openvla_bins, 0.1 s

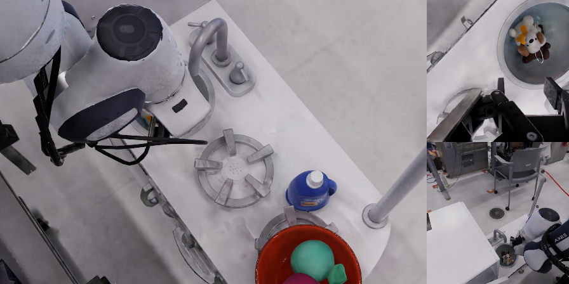R -64 -49 976, 8 21 98, 10 -98 20, 51. Camera 983, 0 -35 -94

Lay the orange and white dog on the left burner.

124 123 139 124 120 104 183
